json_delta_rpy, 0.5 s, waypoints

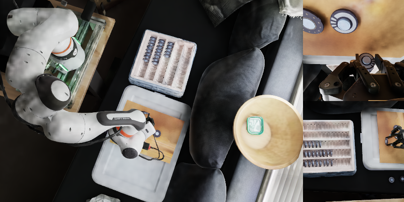R 440 -123 -147, -7 64 -76, -100 -5 5, 41. Camera 553 -318 1200, -7 20 -98, 94 34 0

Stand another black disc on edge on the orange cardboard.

{"arm": {"position": {"x": 3.2, "y": -0.7, "z": -11.7}, "rotation": {"roll": 0.0, "pitch": -0.1, "yaw": -0.2}, "grip": 0.01}}
